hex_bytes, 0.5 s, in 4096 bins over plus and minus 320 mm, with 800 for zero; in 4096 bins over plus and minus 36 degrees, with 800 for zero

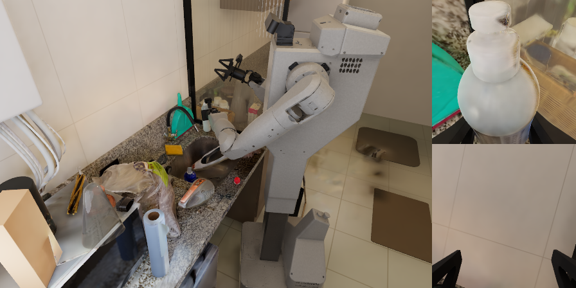R 15 475 1444, -93 -33 17, 25 -22 94, 89. L -67 853 1612, -32 37 88, 94 0 34, 48. Camera 1244, 0 56 83, 100 0 0

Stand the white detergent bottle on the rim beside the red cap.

8008008008008008000137FF7FE805800800800F83
